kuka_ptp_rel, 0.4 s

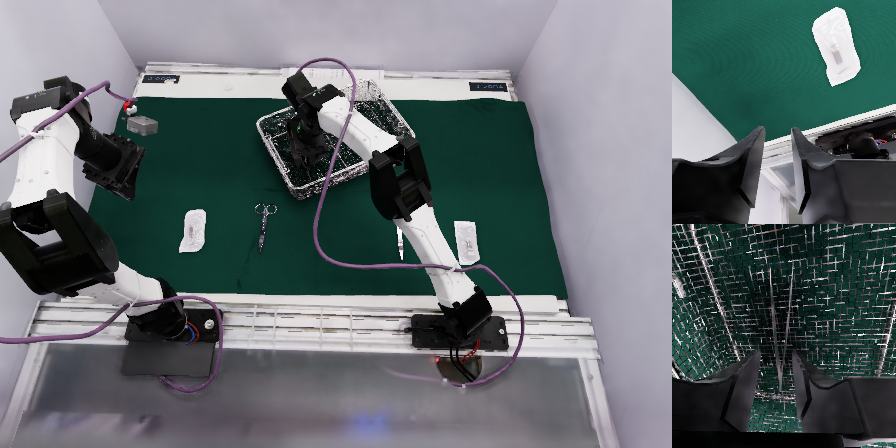R joints 38 149 137 -57 -4 20, 427 52 27, 24 27 -93, 35 -92 -18, 32. L joints 22 86 79 -75 8 45, 240 406 163, 17 -8 -98, -40 -92 0, 28. Camera -185 -47 869, 45 1 -89, 3 -100 0

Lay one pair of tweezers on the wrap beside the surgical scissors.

R: PTP_REL {A1 0.00, A2 -0.10, A3 -0.16, A4 0.08, A5 0.00, A6 0.00}
R: GRIP(32.1)
L: GRIP(27.8)
